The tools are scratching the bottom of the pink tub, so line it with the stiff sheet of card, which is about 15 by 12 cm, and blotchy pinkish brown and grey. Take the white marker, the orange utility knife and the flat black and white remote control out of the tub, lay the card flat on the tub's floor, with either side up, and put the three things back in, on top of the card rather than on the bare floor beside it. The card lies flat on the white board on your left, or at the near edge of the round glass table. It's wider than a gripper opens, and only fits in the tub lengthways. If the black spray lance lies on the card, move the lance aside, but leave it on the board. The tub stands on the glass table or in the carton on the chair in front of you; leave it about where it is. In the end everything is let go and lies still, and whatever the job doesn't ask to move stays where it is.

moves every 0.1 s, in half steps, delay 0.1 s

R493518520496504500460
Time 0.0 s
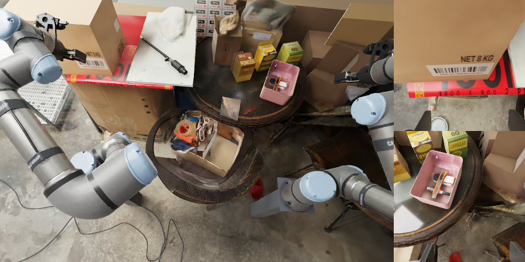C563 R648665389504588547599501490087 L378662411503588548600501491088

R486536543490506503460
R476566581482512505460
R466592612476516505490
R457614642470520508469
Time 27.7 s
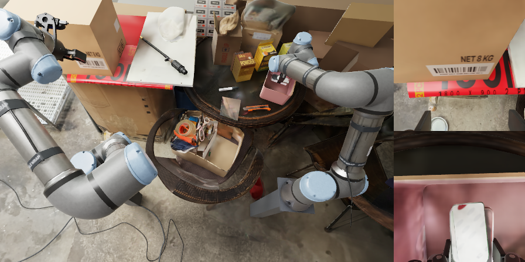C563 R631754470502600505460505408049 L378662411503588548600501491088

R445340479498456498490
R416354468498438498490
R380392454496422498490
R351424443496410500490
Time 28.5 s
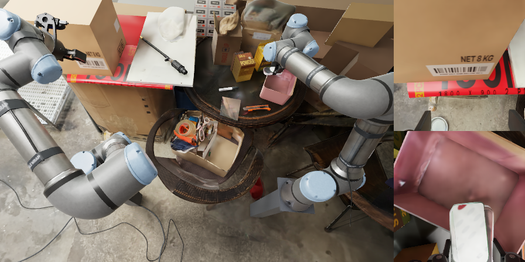C563 R607729461500600502513502401049 L378662411503588548600501491088

R347560438496412498490
R371592448496424500490
R408620463498444500490
R439642475498460500490
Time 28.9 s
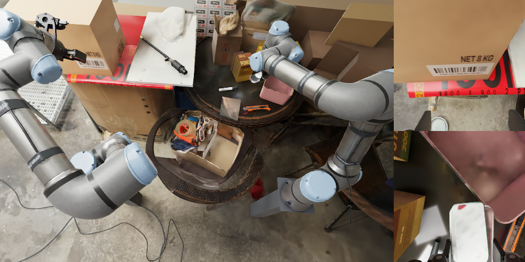C563 R588734453500600501548501412049 L378662411503588548600501491088

R463646484498476500490
R480646491500486500490
R488630495500494500490
R494614496
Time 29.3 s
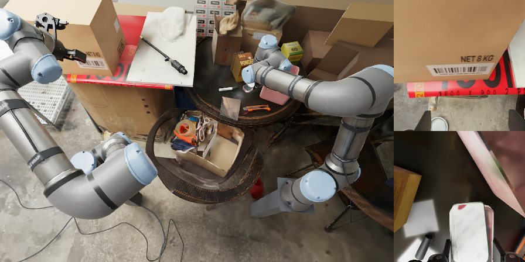C563 R582751451500600500559500419049 L378662411503588548600501491088

R496592498
R496574498
R496554500
R496538500
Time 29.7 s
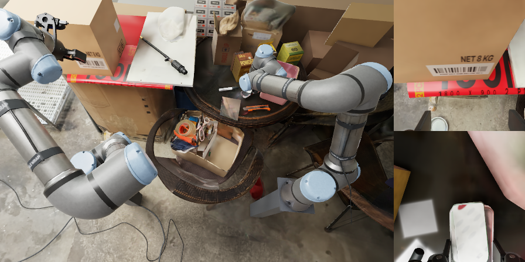C563 R582763451500600500559500420049 L378662411503588548600501491088

R496524500
R498514500
R498508498500500500514
R498504498500500500514
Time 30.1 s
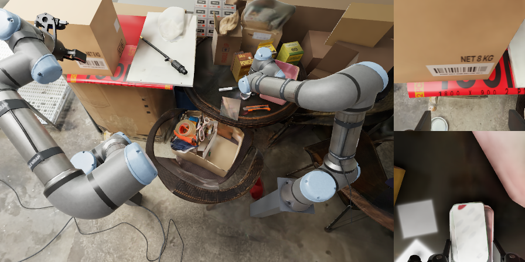C563 R582767451500600500559500420049 L378662411503588548600501491088

R498502498500500500514
R498500500500500500514
R498500500500500500514
hold
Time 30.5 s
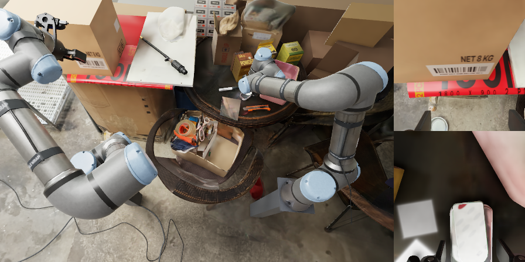C563 R582767451500600500559500419063 L378662411503588548600501491088

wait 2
R496486500
R494472500500504500500
R480452497500518500500
R466434496502532500500
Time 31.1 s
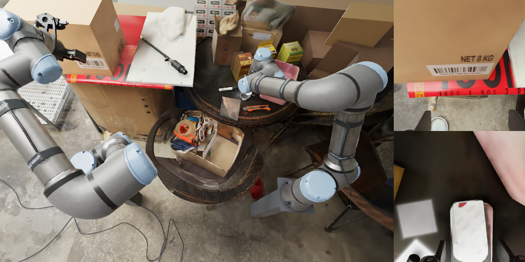C563 R582766451500600500559500419063 L378662411503588548600501491088

R444438493502554500460
R425446492502572500460
R415464490502584500460
R407480489502592500490
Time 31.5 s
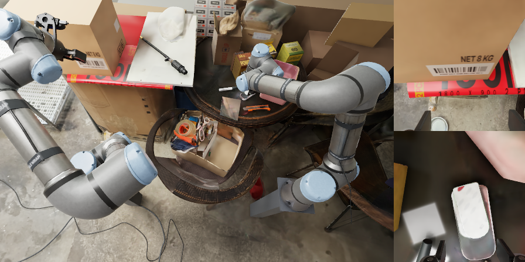C563 R576760450500600500542500409058 L378662411503588548600501491088

R409498489502590500460
R413512488502586500462
R425528490502572500476
R433538491502560500477
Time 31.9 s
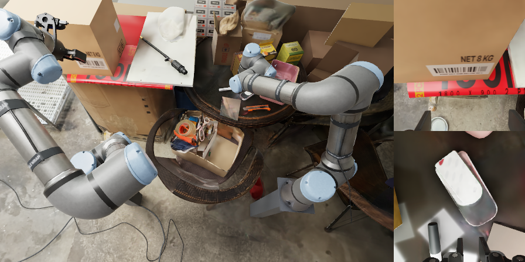C563 R565759448500600501506501400020 L378662411503588548600501491088

R448540493502546500482
R458538494502534500494
R472528497502522500500
R484518499500514500500
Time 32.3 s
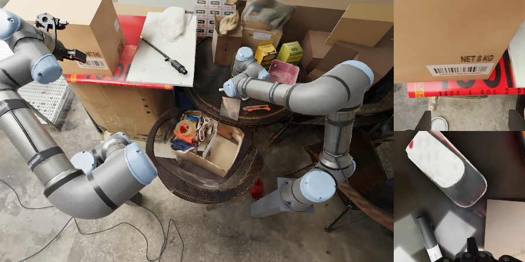C563 R558763447500600501485501401000 L378662411503588548600501491088

R492510500500508500500
R498506500
hold
hold
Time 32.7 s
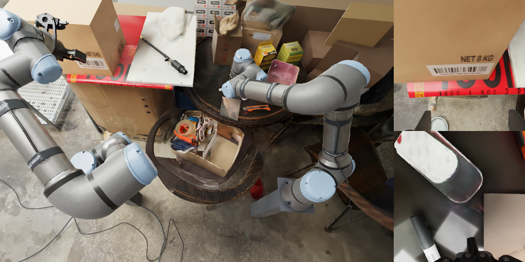C563 R556765447500600501481501402000 L378662411503588548600501491088

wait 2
R502504500
R506510498
R508516494
R510520492
R507520484
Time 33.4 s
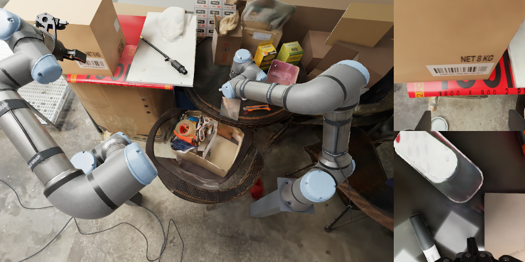C563 R556766447500600502480502402000 L378662411503588548600501491088

R503516480
R501512472
R496506464
R494502460
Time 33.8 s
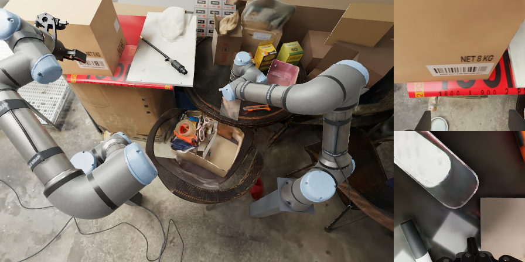C563 R557768445500600501480502402000 L378662411503588548600501491088

R492498456
R492500458
R494500460
R496500470
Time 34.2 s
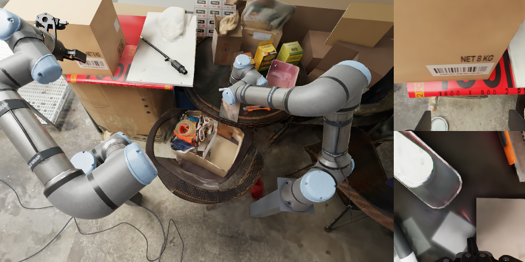C563 R556768441500600502480502402000 L378662411503588548600501491088

R499500478
R499502486
R499502490
R502502494
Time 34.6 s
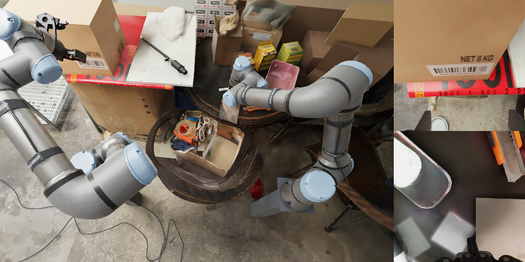C563 R555768438500600502480502402000 L378662411503588548600501491088

R502502494
R502502494
R502502494
R502500492
R502498492
R499484488502498498500
R499472486504498498500
R497444472520500495539
R494420460534500492539
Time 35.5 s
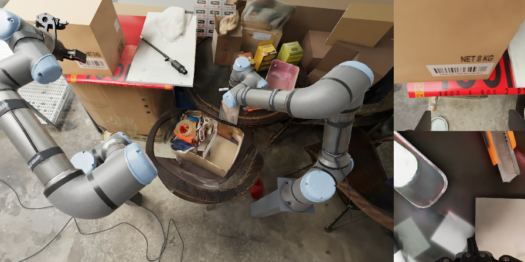C563 R555767437501600503480503402000 L378662411503588548600501491088

R489414442553502487539
R484412429565502485539
R482432415575504484530
R481448405581504484514
